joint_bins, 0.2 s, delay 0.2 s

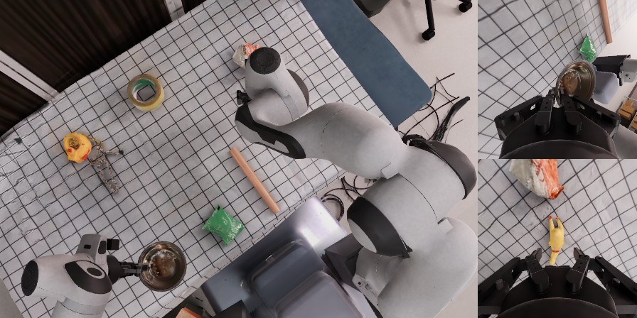R joints 10 26 -3 -117 2 142 -9, 587 -186 69, -2 0 -100, -52 -86 2, 70. L joints 14 2 9 -144 -18 121 23, 351 337 116, -26 -39 -88, -48 -74 47, 10. Camera 315 41 1268, 13 -7 -99, -50 -86 0

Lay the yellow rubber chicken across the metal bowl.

128 131 128 129 128 131 128 209 128 128 128 128 128 128 128 0
